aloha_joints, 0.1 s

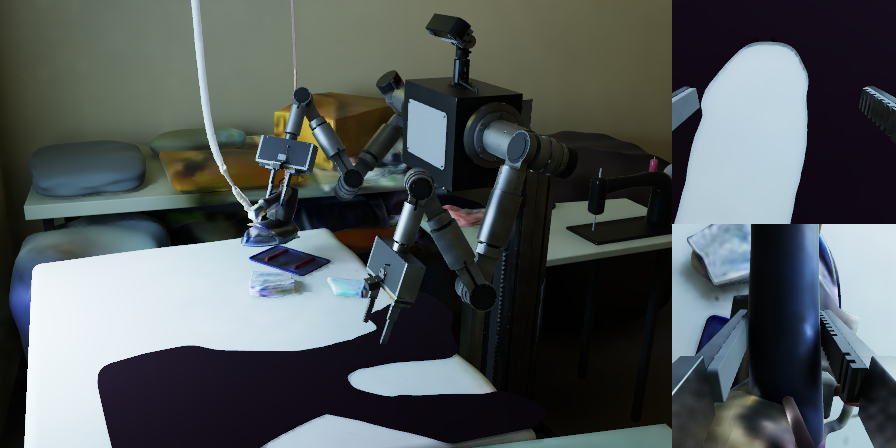R joints 143 -111 -61 -112 -18 135 -74, 426 -246 198, 38 32 -87, 74 -67 7, 35. L joints -109 -84 106 -134 -9 134 -22, 392 397 115, 29 -1 -96, -2 -100 0, 92. Camera 949 1673 850, -32 -88 -34, -94 34 0
[-1.907, -1.470, 1.854, -2.331, -0.163, 2.335, -0.380, 1.00, 2.488, -1.937, -1.059, -1.950, -0.307, 2.352, -1.288, 0.38]

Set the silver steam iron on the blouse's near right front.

[-1.907, -1.470, 1.854, -2.331, -0.163, 2.335, -0.380, 1.00, 2.451, -1.941, -1.251, -1.940, -0.149, 2.347, -1.106, 0.00]
